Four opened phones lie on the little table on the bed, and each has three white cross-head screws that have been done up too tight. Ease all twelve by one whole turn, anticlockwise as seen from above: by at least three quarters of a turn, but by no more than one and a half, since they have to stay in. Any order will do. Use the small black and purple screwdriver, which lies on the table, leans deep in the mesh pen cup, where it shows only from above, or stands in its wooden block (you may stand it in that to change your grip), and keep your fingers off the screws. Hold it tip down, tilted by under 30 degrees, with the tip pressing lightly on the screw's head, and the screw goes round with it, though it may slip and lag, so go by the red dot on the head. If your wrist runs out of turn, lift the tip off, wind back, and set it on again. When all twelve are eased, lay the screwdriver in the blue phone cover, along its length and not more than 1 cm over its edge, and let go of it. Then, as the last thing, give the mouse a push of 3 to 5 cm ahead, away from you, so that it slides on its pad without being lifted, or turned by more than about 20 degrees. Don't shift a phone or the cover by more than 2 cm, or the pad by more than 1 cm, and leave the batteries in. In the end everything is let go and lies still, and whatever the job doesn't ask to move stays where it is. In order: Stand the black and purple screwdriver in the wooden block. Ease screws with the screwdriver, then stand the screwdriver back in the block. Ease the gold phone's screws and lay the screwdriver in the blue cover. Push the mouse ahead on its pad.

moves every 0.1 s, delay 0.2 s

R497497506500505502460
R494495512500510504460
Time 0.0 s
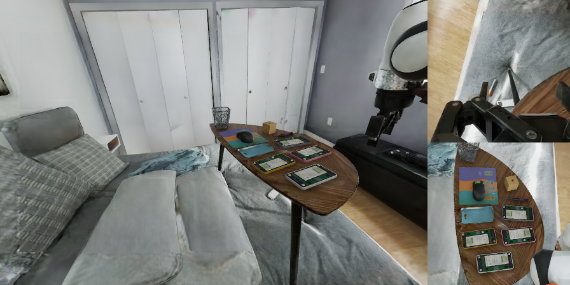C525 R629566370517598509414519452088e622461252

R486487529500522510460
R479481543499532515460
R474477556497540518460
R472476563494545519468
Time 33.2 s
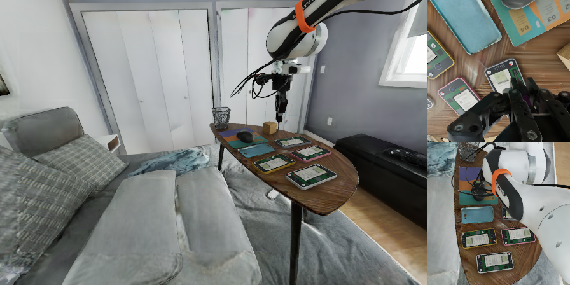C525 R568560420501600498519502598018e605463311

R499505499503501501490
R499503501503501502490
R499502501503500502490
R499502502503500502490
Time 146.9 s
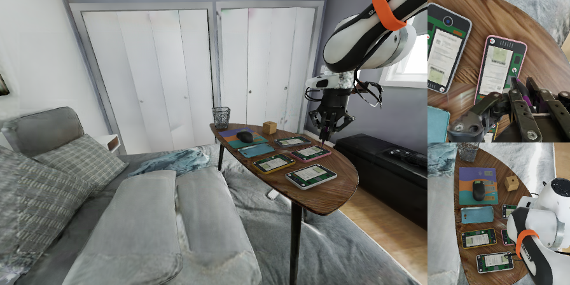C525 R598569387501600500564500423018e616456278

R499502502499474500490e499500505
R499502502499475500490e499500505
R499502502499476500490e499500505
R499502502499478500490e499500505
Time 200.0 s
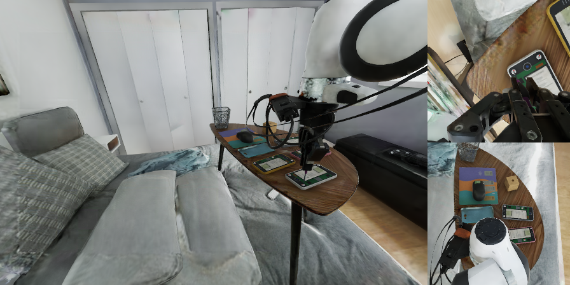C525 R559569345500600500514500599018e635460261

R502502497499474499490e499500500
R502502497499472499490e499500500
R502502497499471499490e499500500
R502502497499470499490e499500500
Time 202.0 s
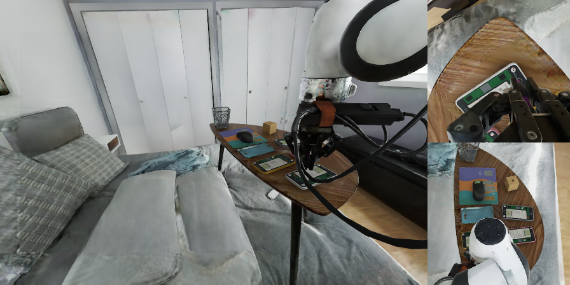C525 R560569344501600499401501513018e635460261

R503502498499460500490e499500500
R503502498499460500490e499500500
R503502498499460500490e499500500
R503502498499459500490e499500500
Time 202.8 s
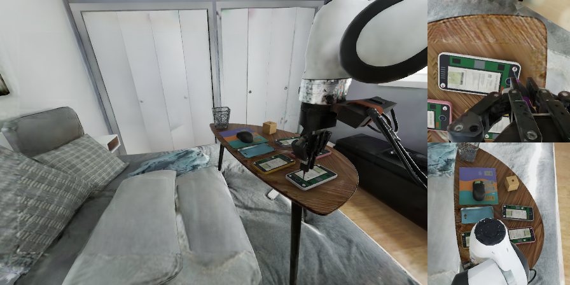C525 R560570344501600499420501439018e635460262

R502500500499459500490e499500499
R502500500499459500490e499500499
R501500500499460500490e499500499
R501500500499460500490e499500499
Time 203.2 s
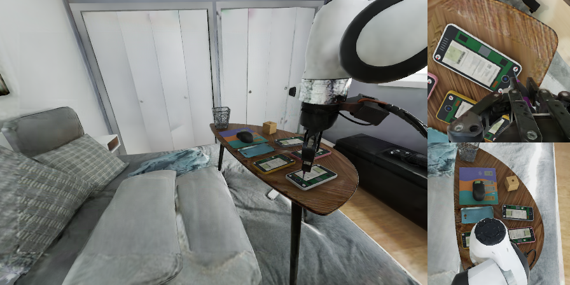C525 R560570344501600500451500413018e635460262

R501500500499460500490e499500499
R501500500499460500490e499500499
R501500500499460500490e499500499
R501500500499461500490e499500499
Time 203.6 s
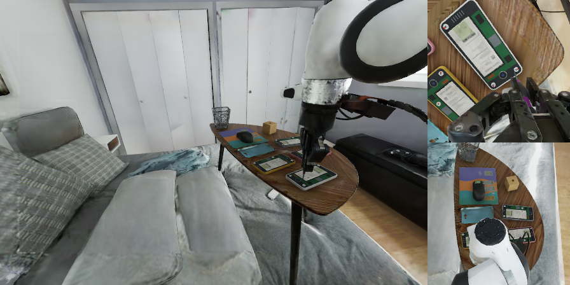C525 R560570344501600500487500401018e635460262

R501500500499461500490e499500499
R501500500499462500490e499500499
R501500500499462500490e499500499
R501500500499463500490e499500499
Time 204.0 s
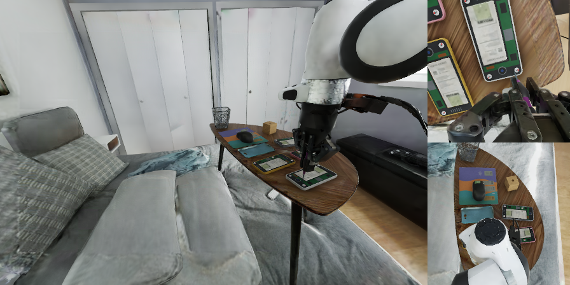C525 R560570345501600500525500403018e635460262

R501500500499463500490e499500499
R501500500499464500490e499500499
R501500500499464500490e499500499
R501500500499465500490e499500499
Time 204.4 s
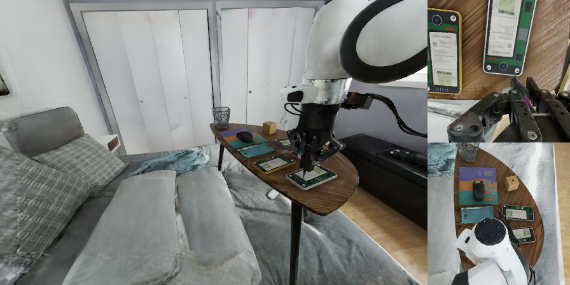C525 R560570345501600500557500418018e635460262

R501500500499466500490e499500499
R501500500499466500490e499500499
R501500500499467500490e499500499
R501500500499468500490e499500499
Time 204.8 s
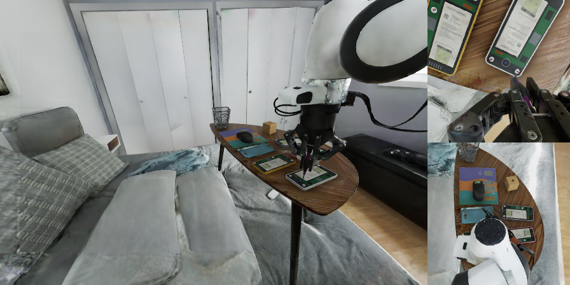C525 R560570345501600500581500442018e635460262

R501500500499469500490e499500499
R501500499499470500490e499500499
R501500499499471500490e499500499
R501500499499472500490e499500499
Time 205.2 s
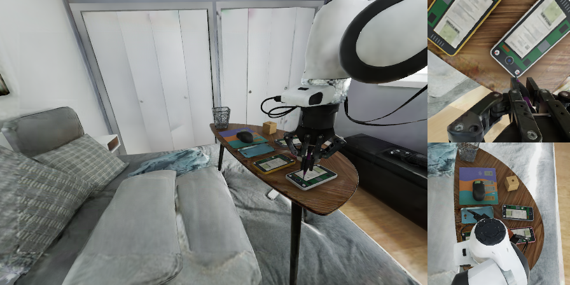C525 R560570345500600501595500469018e634460262

R501500499499473500490e499500499
R501500499499475500490e499500499
R501500499499476500490e499500499
R501499499499477500490e499500499
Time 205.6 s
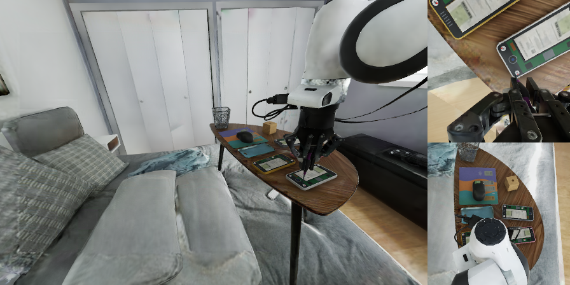C525 R560570345500600501600500494018e634460262

R501500499499478500490e499500499
R501499499499479500490e499500499
R501499499499480500490e499500499
R502500499499482500490e499500499
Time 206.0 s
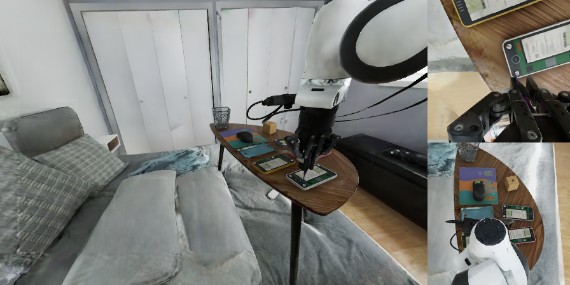C525 R560570345500600501599500515018e634460262

R502499499499483500490e499500499
R502499499499485500490e499500499
R502499499499486500490e499500499
R502499499499488500490e499500499
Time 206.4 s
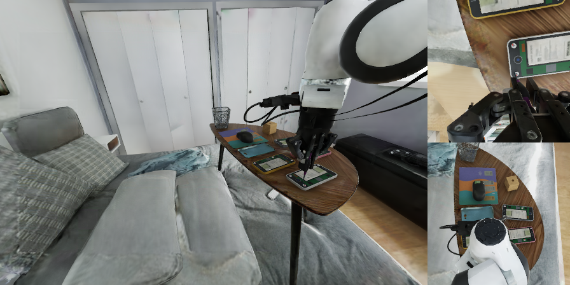C525 R560570345500600500595500530018e634460262

R502499499499489500490e499500499
R502499499499491500490e499500499
R502499499499493500490e499500499
R502499499499494500490e499500499
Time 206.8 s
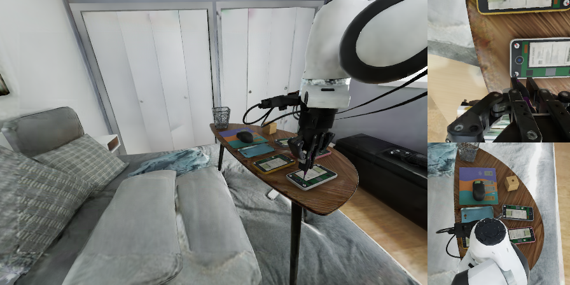C525 R560570345500600500592500539018e634460262

R502499499499496500490e499500499
R502499499499497500490
R502499499
R502499499
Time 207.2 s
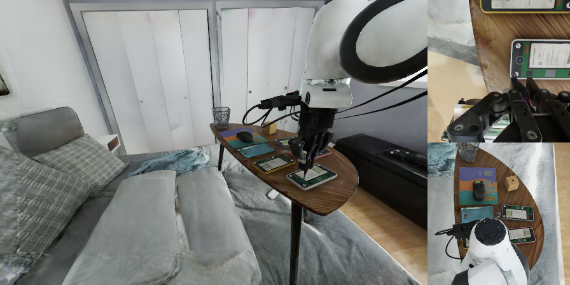C525 R560570345500600500591500542018e634460262

R502499499
R502499499
R502499499
R502499499
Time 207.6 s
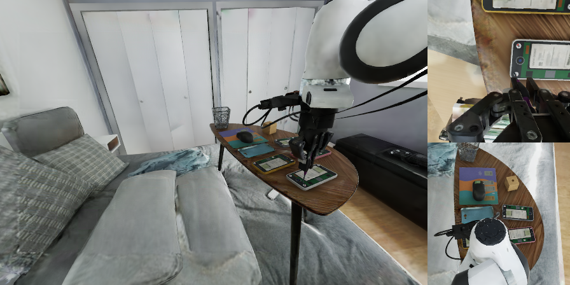C525 R560570345500600500590500544018e634460262

R501499499
R501499499
R501499499
R501487499
R501475499
R501471499
R498467499e524506502
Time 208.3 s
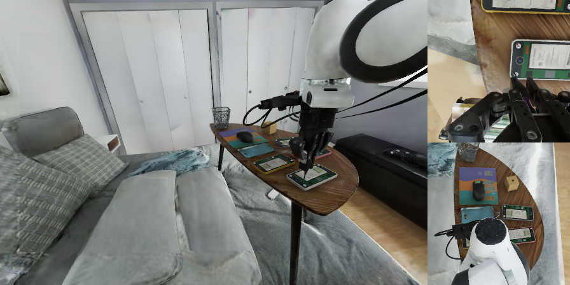C525 R560570345501600499590500544018e635460262

R497473498501523501490e519506498
R497479497501546501490
R498485497502564500490
R498488497502572500490
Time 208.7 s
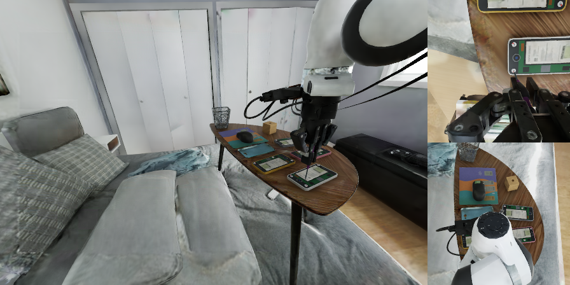C525 R561565345500600498596500528018e636461261

R497490496502576500490
R497491496502578500490
R497491496502579501490
R497492496502580501490
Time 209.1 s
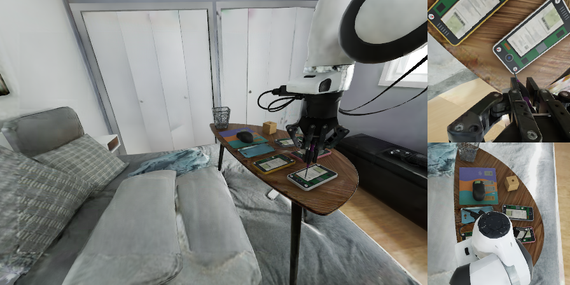C525 R561564345501600498590499457018e632461257

R498492496503580501490
R498493496503580500490
R499495495503579500490
R499495495503579500490
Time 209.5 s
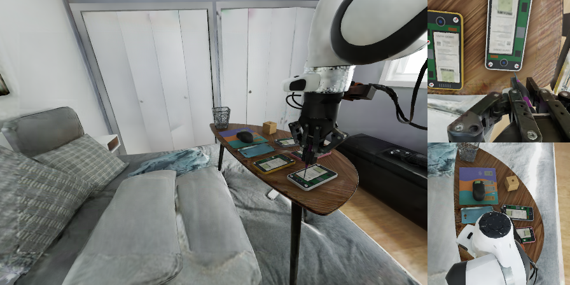C525 R561565345500600498532498405018e625462252

R499496496503580500490
R500496496503580500490
R500495496503557500490
R500493496503534500490
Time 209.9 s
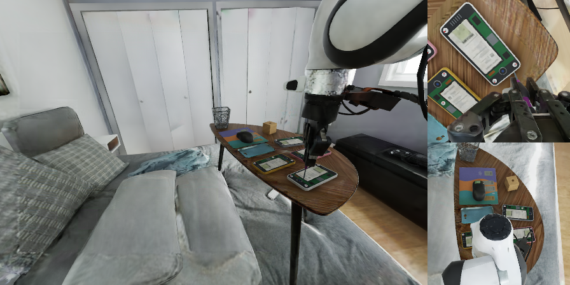C525 R561566344499600498455498411018e619463247

R499492496503517500490
R498492496502509500490
R498492496502505500490
R498492496502504500490
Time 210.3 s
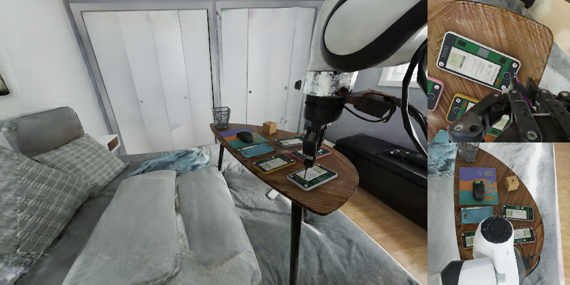C525 R562566344499600499433499426018e616465243

R498493497502503499490
R499494498
R499497499
hold
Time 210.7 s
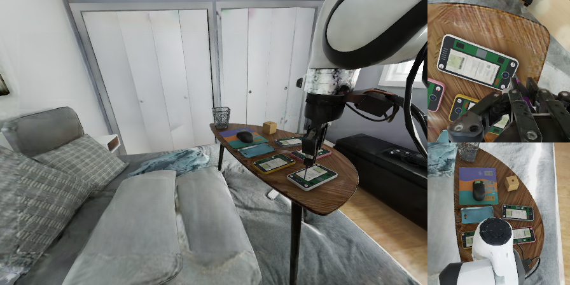C525 R561565343500600501430500428018e616466241

hold
hold
hold
hold
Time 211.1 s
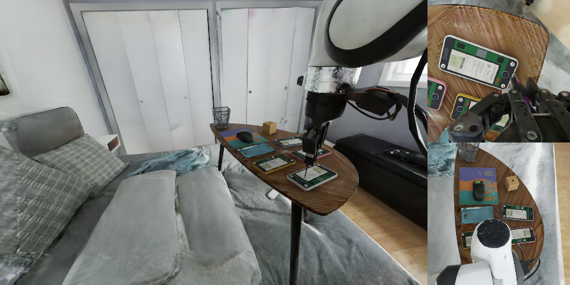C525 R561564343500600501430501429018e616466240

hold
hold
hold
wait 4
R499498501e502500501
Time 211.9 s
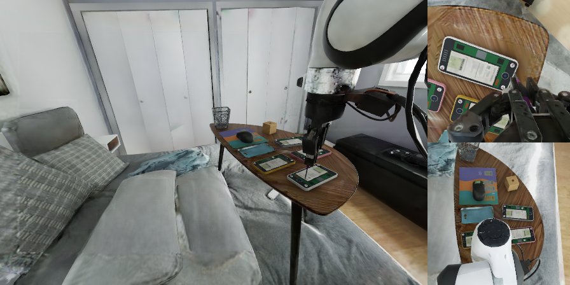C525 R561565343500600501430501429018e616466241

R499498501501503501490e506499502
R500498501501507501490e511498504
R501498501501512501490e518496508
R502498501501516501490e524495512
R503500501501519500490e529494516
R503503501501522500490e531493519
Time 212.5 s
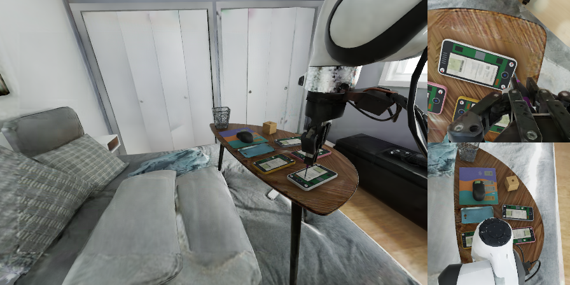C525 R561564343499600500424499435018e618466242

R502506501501524500490e532493522
R502509501501525500490e532494524
R501511501501525500490e531494525
R501512501501525500490e529495526
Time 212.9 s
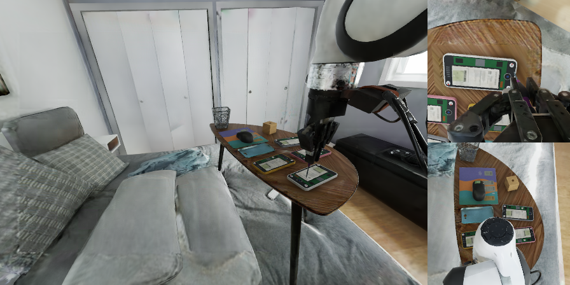C525 R562563343499600500411499454018e626464247

R500513501501524500490e527496525
R500513500501522500490e523497524
R499512500501518500490e520498521
R499511500502515499490e516498517
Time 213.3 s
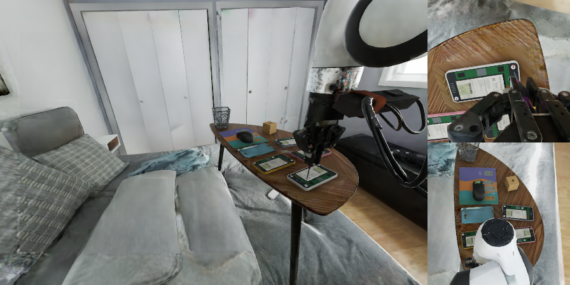C525 R562566343499600499403499477018e633463253

R499509500502510499490e512499513
R499507500502506500490e508500508
R500506501502503500490
R500505501
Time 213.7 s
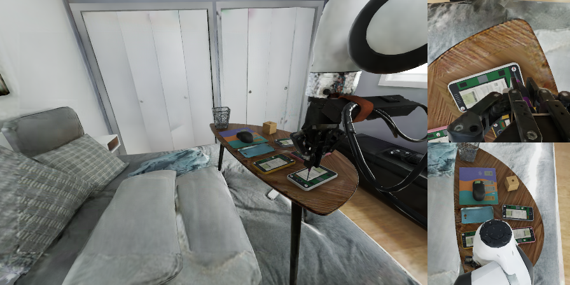C525 R562567343500600499401500488018e636462257

R500505501
R500505501
R500504501
R500503500
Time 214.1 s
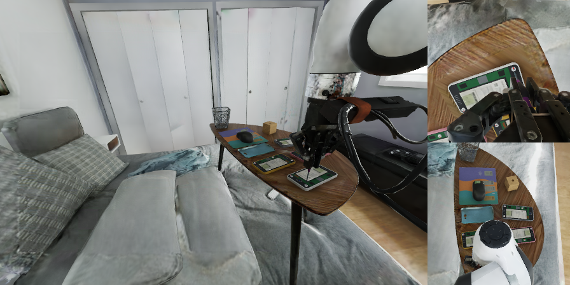C525 R562568343500600500401500490018e636462257

hold
hold
hold
hold
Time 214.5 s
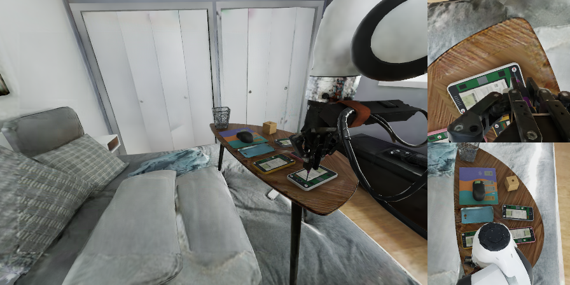C525 R562569343500600501401500490018e637462258

R501501500e500500500
R501503499499500499490e498499503
R502505499e497498504
R501504499e497498504
R501503499
R500502499
R500502499
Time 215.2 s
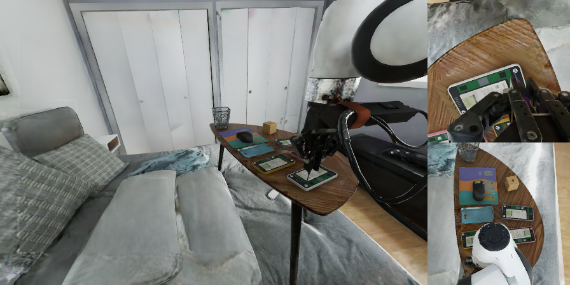C525 R562569343500600501401500490018e637462258

R500502499
R500502499
R500502499
R500502499
R500502499
R500502499
R499499501e500500501
R498493503501500502490e503502496
R498490504502500502490e505503494
R498490504502500502490e504503494
R498490503
R498490503
R499490503
R499490502
R499491502
R500493501
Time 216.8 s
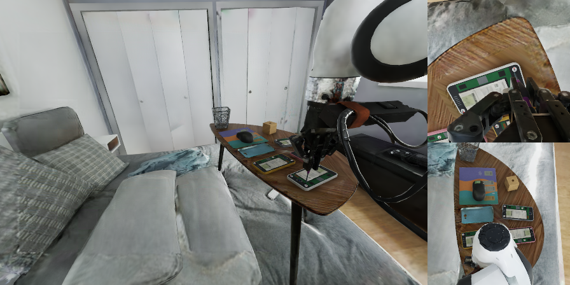C525 R562569343499600501401500490018e637462258

R501496500
R502498499
R502500498
R502501498
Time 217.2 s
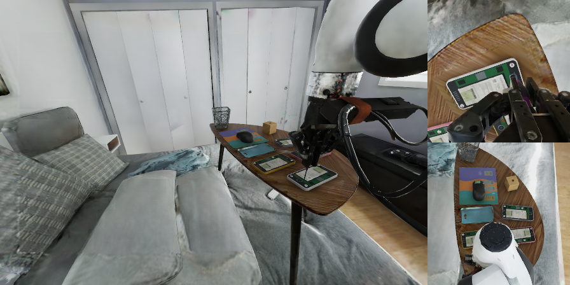C525 R561567344498600503401498490018e638463257

R502502498
R502502498
R502501498
hold
hold
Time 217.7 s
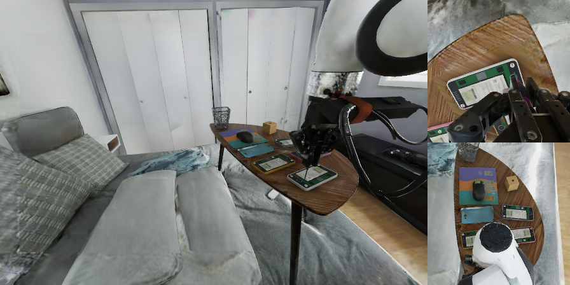C525 R561567344498600503401499490018e638463257

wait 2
R500502500e498499501
R500505498499500499490e497498503
R500507497e496498505
R500506498e496498505
R499505499
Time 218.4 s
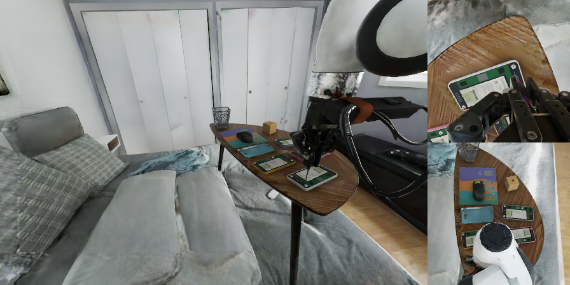C525 R562567343499600502400499490018e638463257

R498504500
R498503500
R498503500
R498503500
R498502501
R497501501
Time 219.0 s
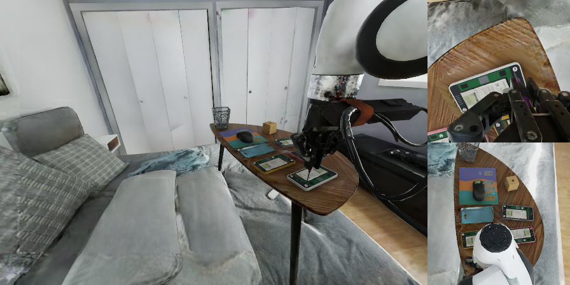C525 R562568343500600501400500490018e638463257

R497500501
R497499501
R497499502
R497499502
